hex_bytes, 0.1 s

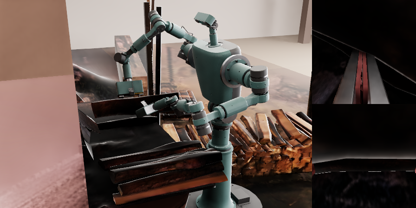R -138 726 1959, 16 86 -49, -95 0 -31, 86. L -96 734 1844, -64 51 57, 66 0 75, 0. Camera 823, 0 34 94, 100 0 0

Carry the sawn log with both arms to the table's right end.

7E87FD7F380080080000080A811811800800800FFF
